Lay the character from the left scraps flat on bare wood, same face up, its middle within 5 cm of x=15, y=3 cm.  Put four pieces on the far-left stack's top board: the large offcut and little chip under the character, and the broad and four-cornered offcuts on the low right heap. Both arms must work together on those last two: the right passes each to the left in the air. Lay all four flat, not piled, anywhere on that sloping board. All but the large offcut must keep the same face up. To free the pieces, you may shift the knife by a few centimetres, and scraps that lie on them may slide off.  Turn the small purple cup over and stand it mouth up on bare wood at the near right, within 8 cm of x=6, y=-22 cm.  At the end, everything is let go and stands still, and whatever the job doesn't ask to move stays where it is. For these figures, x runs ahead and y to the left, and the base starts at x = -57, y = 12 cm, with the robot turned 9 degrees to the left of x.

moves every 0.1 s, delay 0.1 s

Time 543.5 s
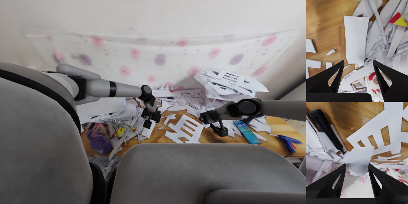C545 R583619326495591541403506475058e613515250 L494633332486599505406485530078e439534296

L503505498500503502500
L501504499
L500503499
L499502499
L499502499
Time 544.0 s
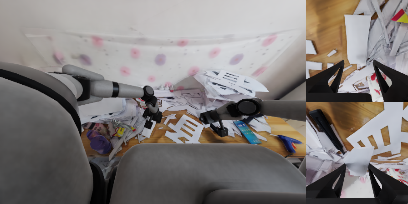C545 R583619326495591541403506475058e613515250 L496634332484599506407483532078e441535297

L499502499
L499502499
hold
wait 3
L499509498
L499519496501501501500
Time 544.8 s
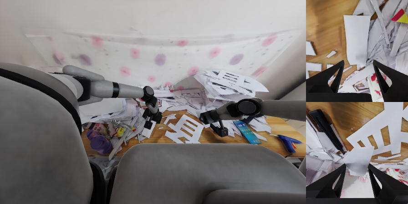C545 R583619326495591541403506475058e613515250 L495635332484598506407483533078e441536297

L499522494
L502517496
L502512501
L501511503
L502506501
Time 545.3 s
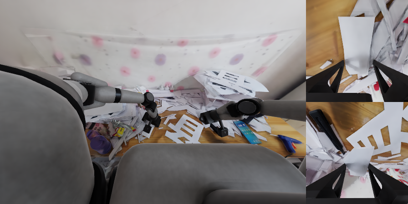C545 R583619326495591541403506475058e613515250 L493644330482598507408480535078e441540297

L503503501
L502503501500499499477
L503503501500499499477
L500502501501499499487
L499501501501499499490
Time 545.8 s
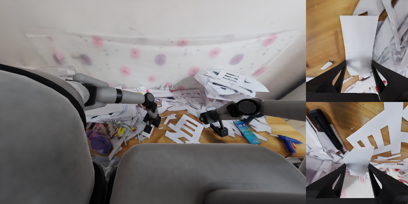C545 R583619326495591541403506475058e613515250 L495644330483598506408481535066e442541298

L500501501501499499490
L500501501500499500490
L499495501
L499488501
L500482500
L500479501
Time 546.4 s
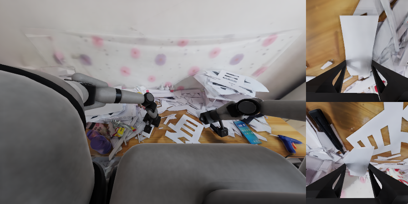C545 R583619326495591541403506475058e613515250 L494643330483598506408482534066e441540297

L501479501
L501479501
L501485500
L501492500
L502496499
